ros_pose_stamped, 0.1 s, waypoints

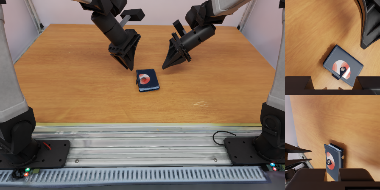R 298 -72 66, -8 78 -62, 5 -62 -79, 0. L 296 60 65, 11 -54 -84, -72 -62 30, 23. Camera -196 31 425, 70 -3 -71, -3 -100 2
right_pose: {position: {x: 0.2981, y: -0.0724, z: 0.0665}, orientation: {x: -0.899, y: -0.037, z: 0.024, w: 0.436}}
right_gripper: {position: 0.0000}
left_pose: {position: {x: 0.2958, y: 0.0599, z: 0.0651}, orientation: {x: 0.886, y: -0.366, z: 0.160, w: 0.236}}
left_gripper: {position: 0.0233}

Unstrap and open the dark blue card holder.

right_pose: {position: {x: 0.2972, y: -0.0724, z: 0.0624}, orientation: {x: -0.900, y: -0.033, z: 0.030, w: 0.434}}
left_pose: {position: {x: 0.2913, y: 0.0562, z: 0.0729}, orientation: {x: 0.799, y: -0.500, z: 0.228, w: 0.246}}
left_gripper: {position: 0.0304}
